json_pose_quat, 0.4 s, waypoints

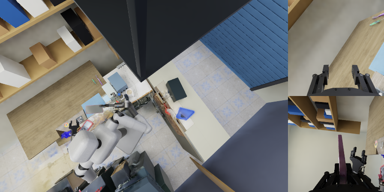R 244 -211 268, 79 60 13, 16 0 -99, 11. L 410 76 191, 63 -78 6, -45 -43 -78, 43. Camera -209 -324 1353, 13 -19 -97, -84 -54 -1
{"right": {"position": [0.244, -0.211, 0.268], "rotation": [0.655, -0.606, 0.264, -0.366], "gripper": 0.011}, "left": {"position": [0.410, 0.076, 0.191], "rotation": [0.004, -0.429, 0.536, -0.727], "gripper": 0.043}}

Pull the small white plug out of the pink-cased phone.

{"right": {"position": [0.254, -0.208, 0.260], "rotation": [0.648, -0.609, 0.268, -0.371], "gripper": 0.000}, "left": {"position": [0.406, 0.070, 0.188], "rotation": [0.007, -0.414, 0.549, -0.726], "gripper": 0.028}}
